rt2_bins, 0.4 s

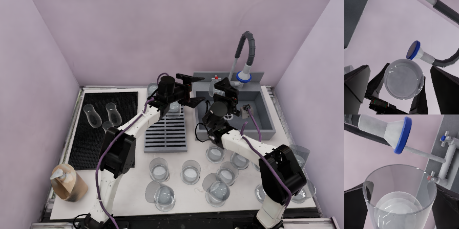R 495 -197 291, 76 -65 7, -17 -29 -94, 78. L 534 -92 249, 57 -80 -21, 47 10 88, 85. Camera -85 46 934, 57 -1 -82, 0 -100 1

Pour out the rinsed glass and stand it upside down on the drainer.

0 128 128 129 128 128 128 145 117 106 138 120 121 129 1
